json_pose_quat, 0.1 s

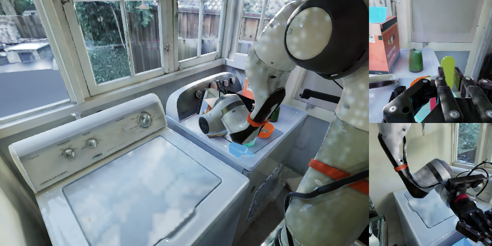R 396 -346 202, -4 -99 -16, -100 4 3, 21. Camera 1 393 652, 66 -50 -56, -61 -80 0
{"arm": {"position": [0.396, -0.346, 0.202], "rotation": [0.475, 0.536, -0.543, 0.439], "gripper": 0.021}}

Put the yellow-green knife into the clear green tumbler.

{"arm": {"position": [0.413, -0.347, 0.184], "rotation": [0.458, 0.543, -0.541, 0.450], "gripper": 0.000}}
